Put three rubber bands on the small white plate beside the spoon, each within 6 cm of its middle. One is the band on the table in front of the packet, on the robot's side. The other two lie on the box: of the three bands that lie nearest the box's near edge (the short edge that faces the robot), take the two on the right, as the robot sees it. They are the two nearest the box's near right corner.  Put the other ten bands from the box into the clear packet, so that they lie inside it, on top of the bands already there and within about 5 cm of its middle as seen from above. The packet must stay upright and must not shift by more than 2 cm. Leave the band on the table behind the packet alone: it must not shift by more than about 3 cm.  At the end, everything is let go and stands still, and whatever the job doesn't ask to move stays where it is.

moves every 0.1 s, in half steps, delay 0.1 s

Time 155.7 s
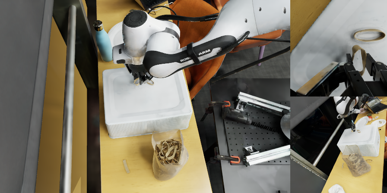C563 R490706372502600501576499435028e603603352

R531464419499528498490
R538474417499530498490
R544476418499532496490
R541478430499528496490
R542474424499530498490
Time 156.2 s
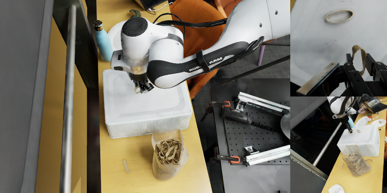C563 R492699358504600502564499423028e605598346

R544470418499534498490
R543474428499530498490
R544472423497532497490
R545472419497534497490
R541476428497530497490
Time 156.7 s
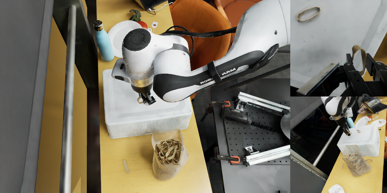C563 R496695344506600503549500413028e608594341

R543474422497532497490
R544474418497534497490
R539476427497530497490
R540474424497532497490
R542474418497534497490
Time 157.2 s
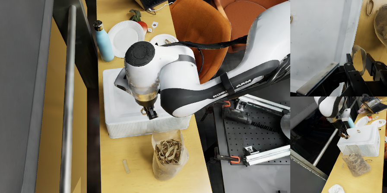C563 R500690331508600503531500405028e611591336

R539478427497530497490
R543480422497532497490
R544482416495534495490
R541486428495530497490
R541490422495532497490
